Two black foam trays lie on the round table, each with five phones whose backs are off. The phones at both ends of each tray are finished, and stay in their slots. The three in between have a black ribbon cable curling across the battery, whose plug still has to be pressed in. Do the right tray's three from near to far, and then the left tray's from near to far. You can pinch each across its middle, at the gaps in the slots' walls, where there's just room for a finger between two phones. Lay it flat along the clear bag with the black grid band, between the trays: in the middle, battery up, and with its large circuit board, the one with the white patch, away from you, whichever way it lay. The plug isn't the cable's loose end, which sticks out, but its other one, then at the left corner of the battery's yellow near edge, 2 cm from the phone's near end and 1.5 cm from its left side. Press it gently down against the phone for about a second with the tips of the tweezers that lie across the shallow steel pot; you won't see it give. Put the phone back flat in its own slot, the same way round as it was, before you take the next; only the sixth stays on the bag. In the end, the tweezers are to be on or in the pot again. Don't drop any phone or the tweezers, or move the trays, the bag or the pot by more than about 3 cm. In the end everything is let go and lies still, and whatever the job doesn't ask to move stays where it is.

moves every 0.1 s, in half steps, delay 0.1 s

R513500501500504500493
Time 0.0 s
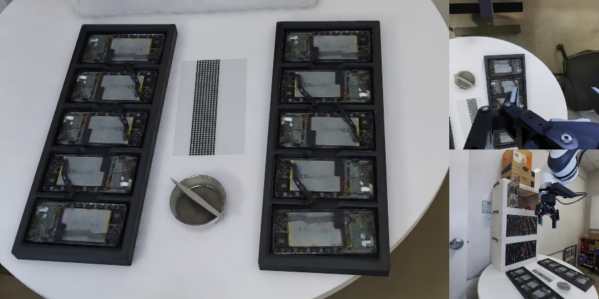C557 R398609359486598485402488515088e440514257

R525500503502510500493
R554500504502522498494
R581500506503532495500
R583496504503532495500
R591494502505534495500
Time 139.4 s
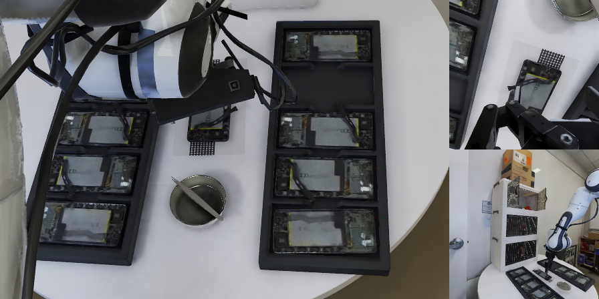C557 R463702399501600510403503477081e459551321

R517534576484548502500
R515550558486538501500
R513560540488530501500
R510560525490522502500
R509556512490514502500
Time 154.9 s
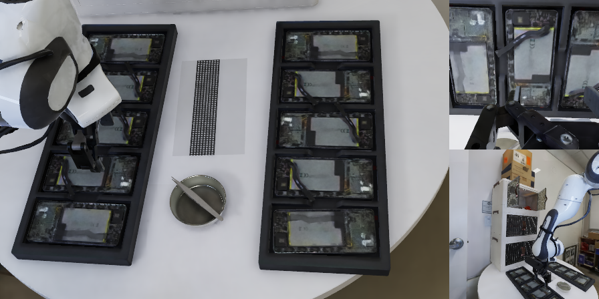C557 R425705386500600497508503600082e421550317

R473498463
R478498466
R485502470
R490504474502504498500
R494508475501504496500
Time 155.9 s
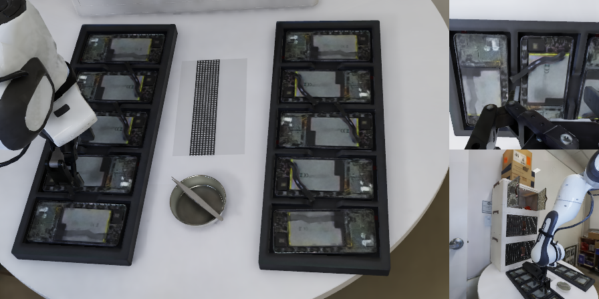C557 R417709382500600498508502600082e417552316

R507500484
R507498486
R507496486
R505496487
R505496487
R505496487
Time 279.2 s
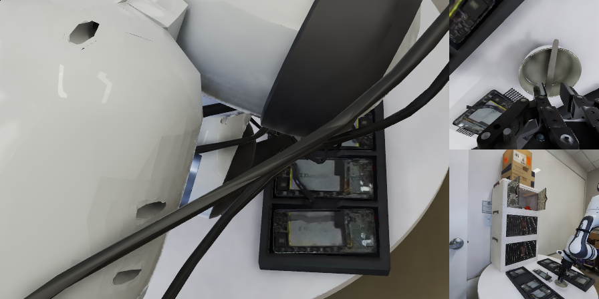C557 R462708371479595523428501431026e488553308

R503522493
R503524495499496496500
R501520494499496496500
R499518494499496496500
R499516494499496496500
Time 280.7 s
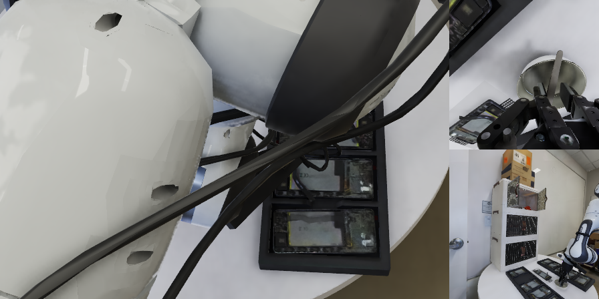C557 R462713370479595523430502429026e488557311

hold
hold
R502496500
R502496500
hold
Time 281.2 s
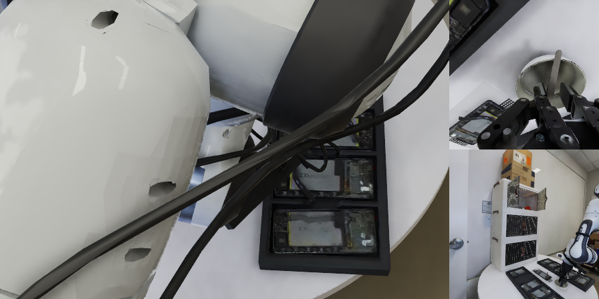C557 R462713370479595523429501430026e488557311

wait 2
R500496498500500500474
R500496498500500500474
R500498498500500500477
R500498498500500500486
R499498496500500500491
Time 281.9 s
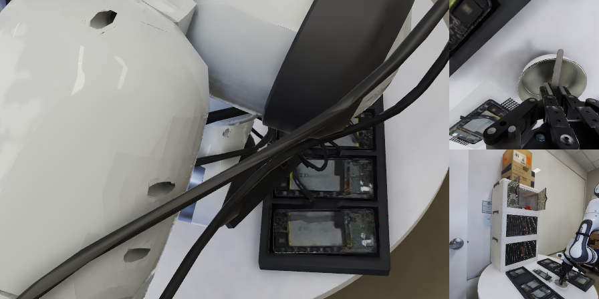C557 R462713370480595523429502430010e488557311

R499498496500500500491
R499498496500500500491
R499498496
R499498496
R499500496
hold
R500484498
R500470500
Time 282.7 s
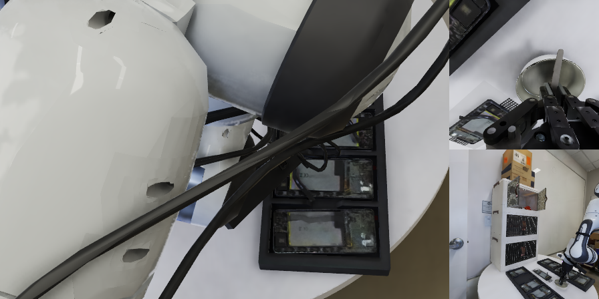C557 R462713370480595523429502430010e487556311

R501442504497500497491
R500420508495500495491
R502424516482500485491
R503436524472500477491
R504460536464500469491
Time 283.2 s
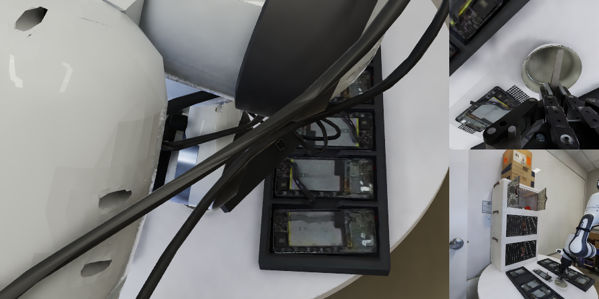C557 R463704372483596520429503430010e482549309

R502476553461500464491
R500490566459500462491
R503500569458500460491
R509508568458502460491
R517516566458500458491
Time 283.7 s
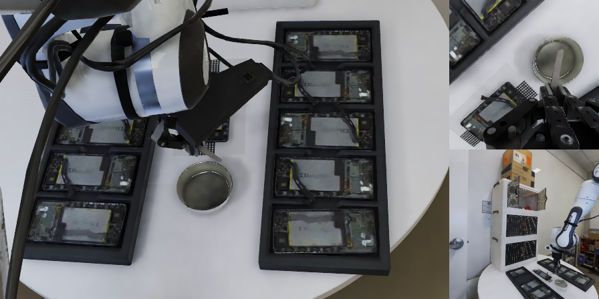C557 R463697379506600497430502429010e459542314

R519526566458500460491
R518532562459500464491
R515538550470500474491
R512546543475500481491
R511550532480500484491
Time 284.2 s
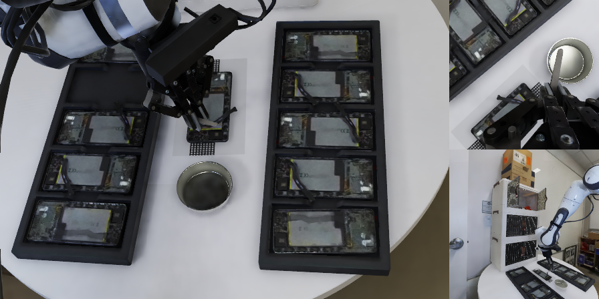C557 R465696388526594476430502429010e447550321

R510548525483500487491
R504546520486498491491
R499546515489498494491
R496544511491498496491
R497540507493498497491
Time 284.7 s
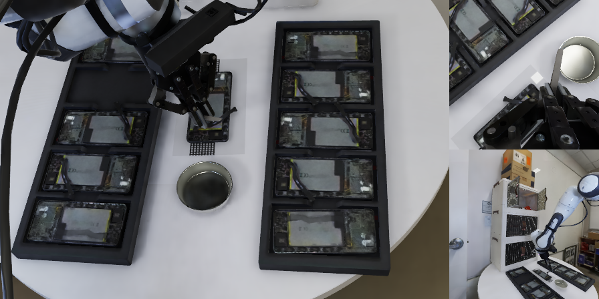C557 R466700391532590471429502429010e445558326

R497536505493498497491
R497534503493498497491
R495532503493498497491
R495528503494498499491
R494526501494500499491
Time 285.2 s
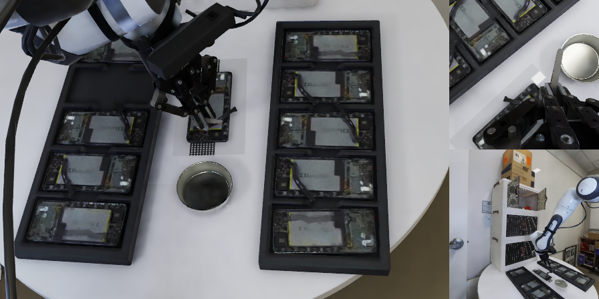C557 R467702391533590471430502429010e445560327

R496524501494500499491
R496524501494500499491
R494524501494498499491
R494524501494498499491
R494518501
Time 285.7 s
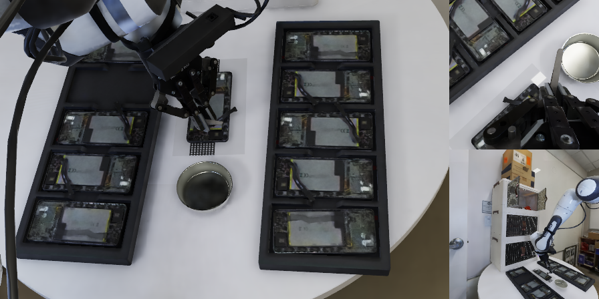C557 R467703391533589470430502429010e445562328

R497510503
hold
R500496502
R500494500
R499494496
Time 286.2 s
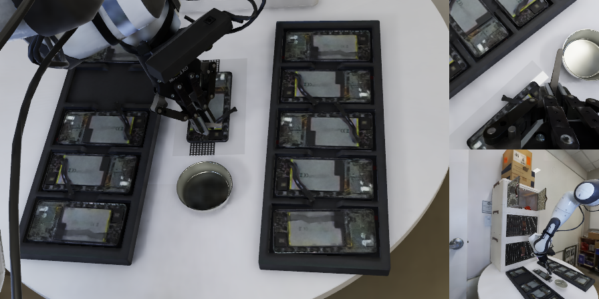C557 R466706392534588468430501429010e444565329

R497496495
R497496495
R497496495
R499496494
R499496496
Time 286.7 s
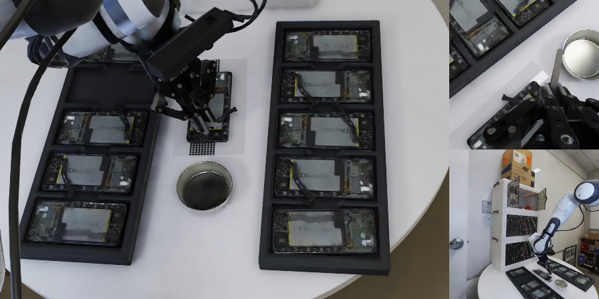C557 R466706392534589468430501428010e444565329

R499496496
R500500498
R500504500
R500508500
R500512500
R499516496
R497518495
R497518495
R497518497
R498516500
R498516500
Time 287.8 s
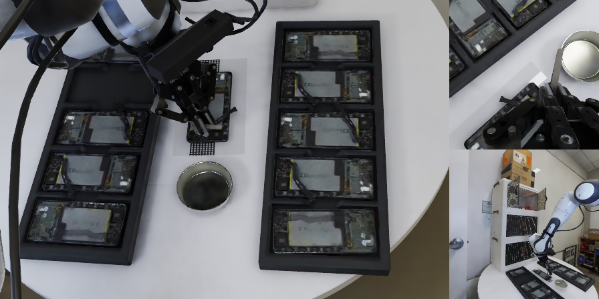C557 R466706391533588468430500429010e444565329

R497514503
R497512505
R497508507
R499504506
R499504506
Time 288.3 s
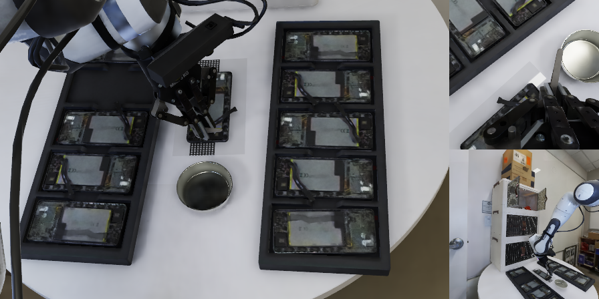C557 R466707391533588467430500428010e444565329

R499504506
R499504506
R499504506
R499504506
R499504504
R499504504
R499504504
R499504504
R499504504
R501504504
R501504504
R500504502
R500504502
R500504502
R500504502
R500504502
R500490502
R500476502
R500464498503500503491
R499452488505500505491
R499452469512500516491
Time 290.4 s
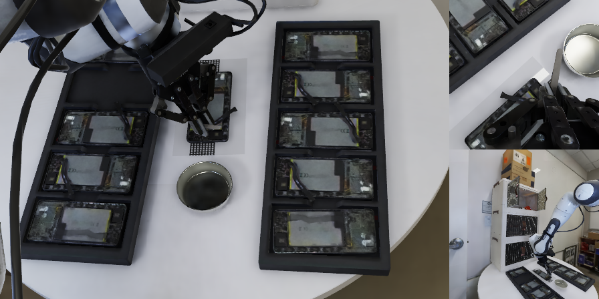C557 R465707393533590471430502428010e444565329

R499456449520502524491
R500460426526502533491
R498462410529500539491
R494460401530498543491
R492458397532496542491
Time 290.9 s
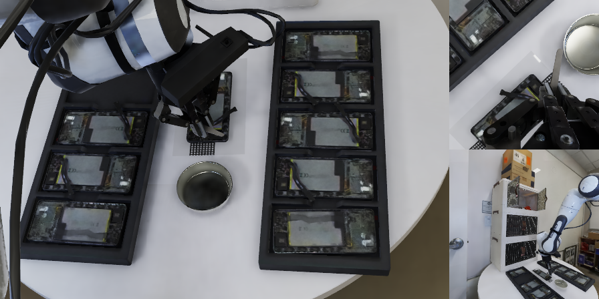C557 R465707391519597488429505430010e451556324

R488458398532496542491
R486458401533494540491
R487460407531494538491
R489462414530494534491
R492476428525494527491
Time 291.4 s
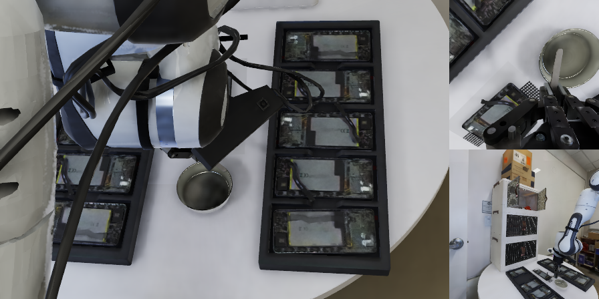C557 R463706379493599512427503432010e469549315

R493488440519492520491
R488506457511492512491
R483516471506490507491
R482520482501490504491
R483514487500490502491
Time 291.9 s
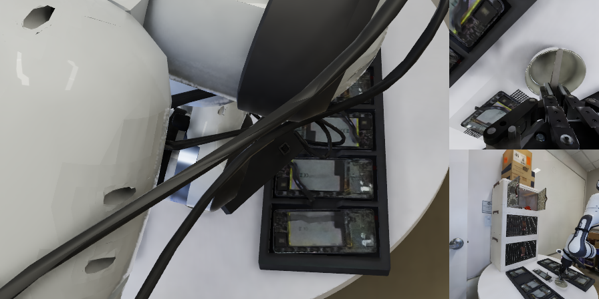C557 R464707372482596523426502433010e485551309

R490510490500490500491
R494510493500490500491
R497510495500490498491
R499508494498490498491
R501508494498490498491
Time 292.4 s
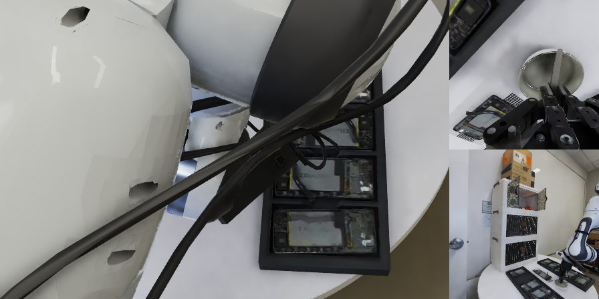C557 R462710371481595523426502433009e486554311

R503506493497490497491
R503502493497490497491
R503500493499490496491
R503498493499490496491
R503496493499488496491
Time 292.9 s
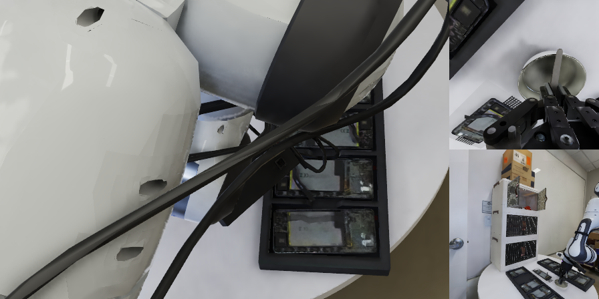C557 R462712371480595524426501433009e487555311

R503496493497488497491
R501494494497490497491
R501494494498494498491
R501494494
R503494493
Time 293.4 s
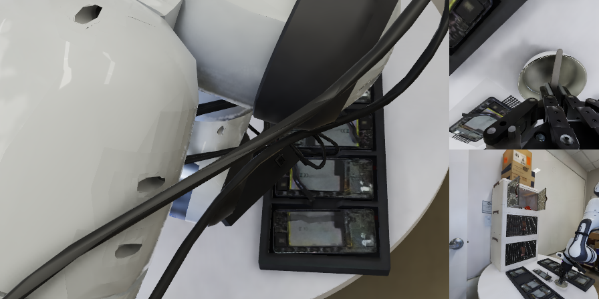C557 R462712371480595523429502430009e486556311

R503494495
R503494497
R502494498
R502496498
R499498496
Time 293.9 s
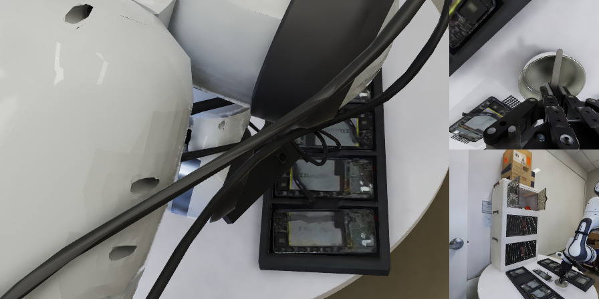C557 R463711371481596522429502429009e486555311

R497500497
R497500497
R497500497
R497500497
R497500497
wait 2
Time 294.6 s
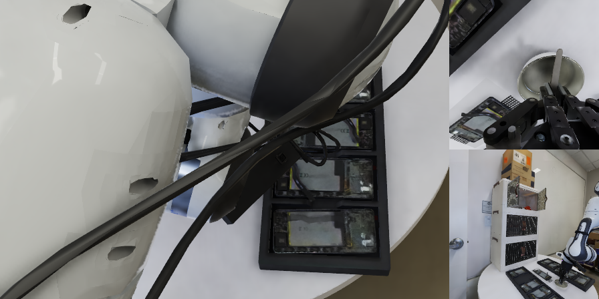C557 R462711370481596522429502429009e486554311

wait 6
R498502502
R498506502
R500508500
R500512500
R500512500
R500510500
R500510500500500500517
R500510502500500500517
R500510502500500500517
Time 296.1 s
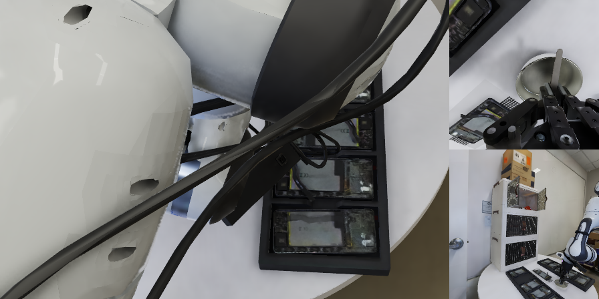C557 R462711370480596521429501430014e486554311

R500510502502500500508
R503508503
R503506503
R503504503
R501502506
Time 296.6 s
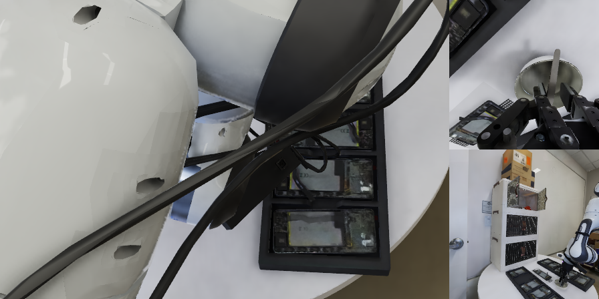C557 R462712369480596522429501430026e486555311

R501500506
R501500504
hold
R498488500
R498474500
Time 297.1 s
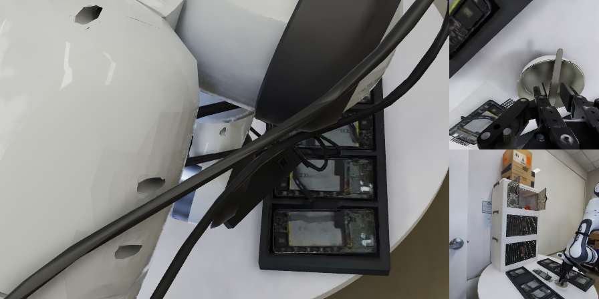C557 R463712370481595522429502430026e486555311

R499438496
R498400492
R497378468496500501540
R497368439494500499540
R500388428491500498540
R501414430491500498540
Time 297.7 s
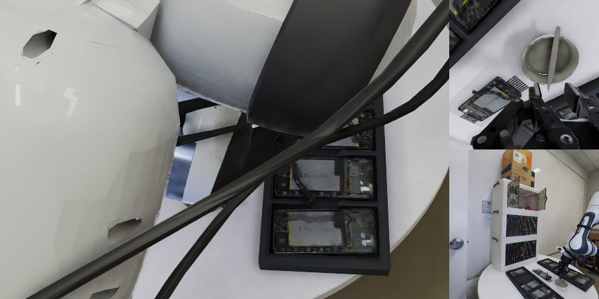C557 R462699372480595525429504429042e486546304

R500444443491502498540
R498466455494502499534
R497480466494502499525
R495486470494502499516
R497486476494502499507
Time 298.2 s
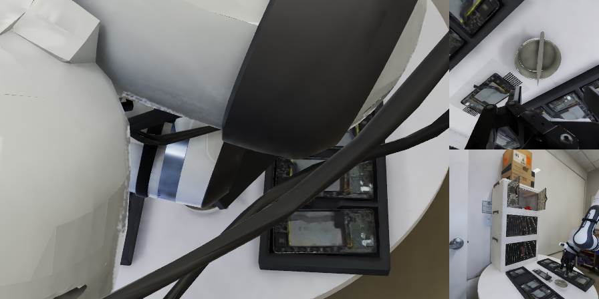C557 R462692367480595524429503429085e484538297

R499486478
R500486480
R503488485
R502492491
R501496496
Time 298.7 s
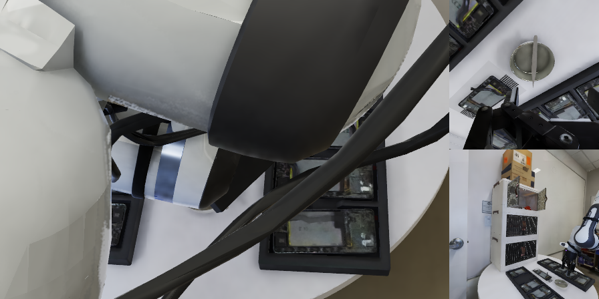C557 R462690364481596522429502430089e483537295

hold
R498504502
R499504504
R499504504
R499504504
R499504504
R499504504
R499504504
R499504504
R499504504
R499504504
R499504504
R501502506
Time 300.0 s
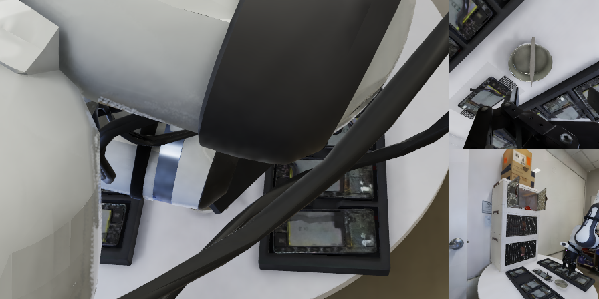C557 R462690363481596521429502430089e483536294

R501502506
R501500504
hold
hold
hold
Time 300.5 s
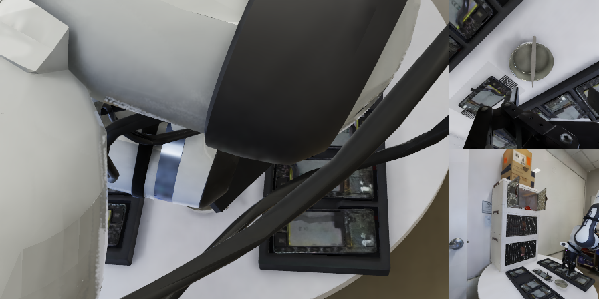C557 R462690364481596522429501430089e483536295

hold
hold
hold
hold
hold
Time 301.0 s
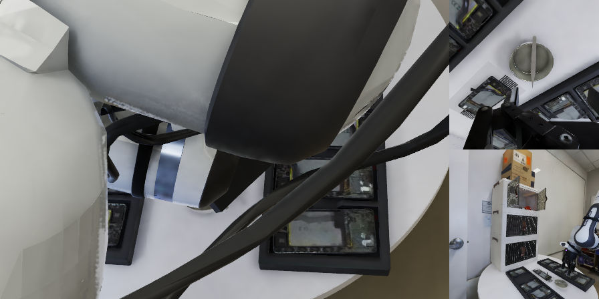C557 R462690364481596522429501430089e483536295

done
